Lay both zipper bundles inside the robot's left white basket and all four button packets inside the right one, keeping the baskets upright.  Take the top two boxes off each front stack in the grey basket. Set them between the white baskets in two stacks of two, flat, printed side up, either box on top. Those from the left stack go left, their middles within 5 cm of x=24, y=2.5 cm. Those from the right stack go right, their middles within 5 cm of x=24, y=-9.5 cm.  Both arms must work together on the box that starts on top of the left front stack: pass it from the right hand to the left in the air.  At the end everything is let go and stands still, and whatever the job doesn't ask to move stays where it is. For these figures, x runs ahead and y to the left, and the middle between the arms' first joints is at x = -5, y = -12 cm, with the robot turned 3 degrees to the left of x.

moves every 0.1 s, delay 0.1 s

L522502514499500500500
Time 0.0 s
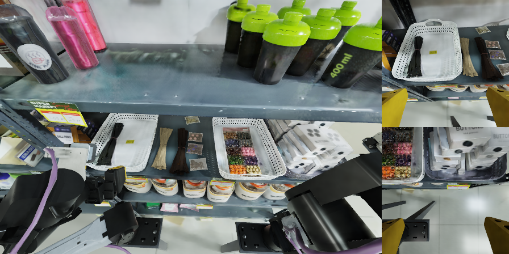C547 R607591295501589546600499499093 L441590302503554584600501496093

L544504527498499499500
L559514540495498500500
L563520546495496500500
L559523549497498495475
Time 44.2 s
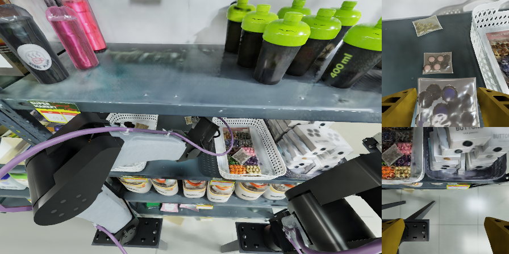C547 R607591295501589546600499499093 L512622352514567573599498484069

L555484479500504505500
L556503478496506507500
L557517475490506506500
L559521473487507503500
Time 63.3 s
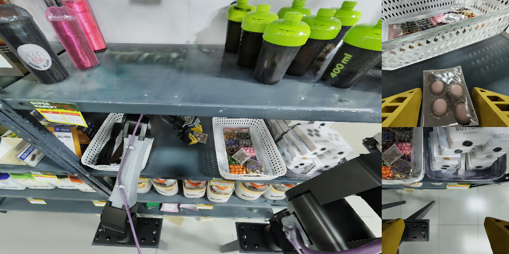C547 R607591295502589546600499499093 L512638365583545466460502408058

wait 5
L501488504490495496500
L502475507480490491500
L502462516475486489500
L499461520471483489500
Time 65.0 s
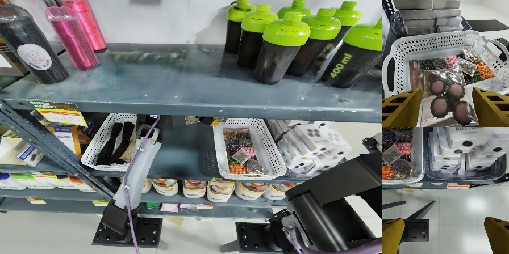C547 R607591295502589546600499499093 L536610369583542464466488407058

L556553507506486531500
L556555512510482530500
L550555518515479528500
L544550525520477525500
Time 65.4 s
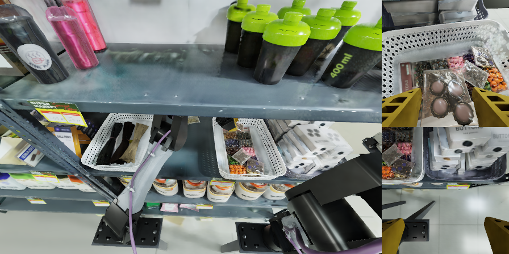C547 R607591295502589546600499499093 L554617364570566471473487405058

L531544522518481519500
L520539517515485515500
L510545517508489511500
L504549517504491509500
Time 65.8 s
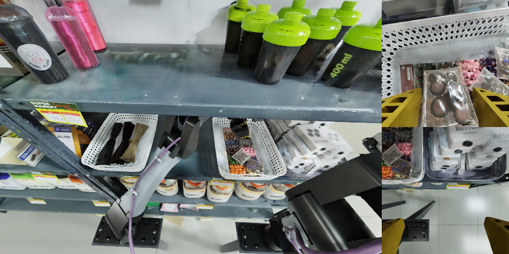C547 R607591295502589546600499499093 L564625362558580487485496401058

L504539519504493505514
L504537517503494504511
L504532515503495502507
L505527515503495501500
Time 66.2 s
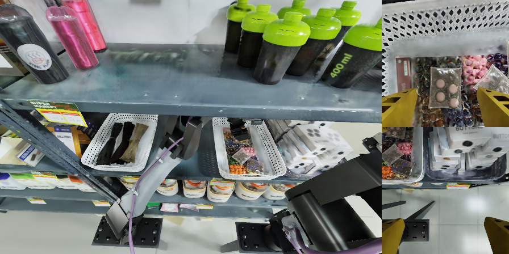C547 R607591295502589546600499499093 L564629363555583490488496401069

L505526514503496501500
L504525513503496502500
L504517512503496501500
L503505509503497500500
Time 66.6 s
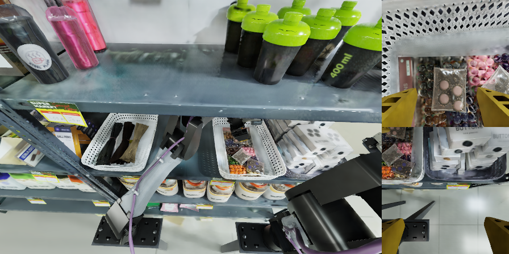C547 R607591295502589546600499499093 L564631365554584492490497401069

L503489507504498497500
L503479505505499496500
L503479505505500496500
L504475505505500495500
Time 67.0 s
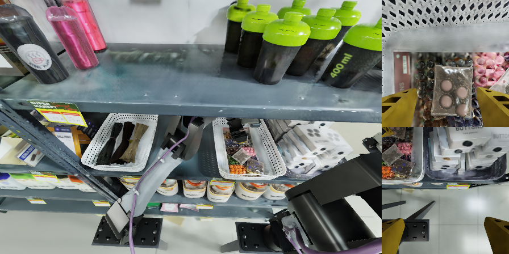C547 R607591295502589546600499499093 L564635366553585493492497400069

L505473506506500495500
L505472505506500495500
L505473505506500495500
L505473505506500495500
L504473505505500495500
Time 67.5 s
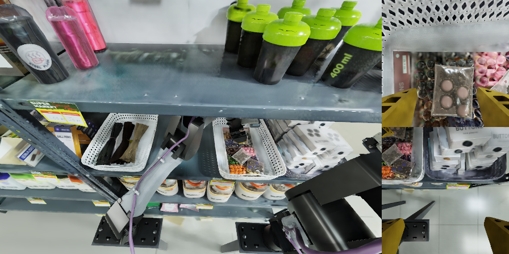C547 R607591295502589546600499499093 L564635366553585493492497400069

L504475504505500496500
L503483503503500497500
L502493501
hold
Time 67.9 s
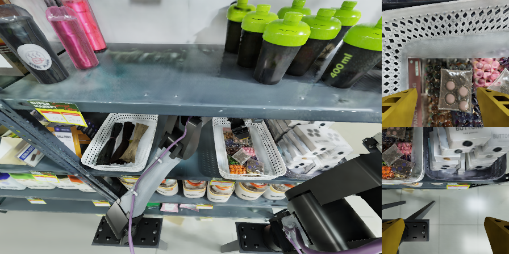C547 R607591295502589546600499499093 L565628367556583497492502400069

L500504500
L500504500
L500503500
L500504500
L500503500
L500503500
L500503500
L500503500
L500503500
L497501488490506496500
L494499476481511491500
L488494471475516486500
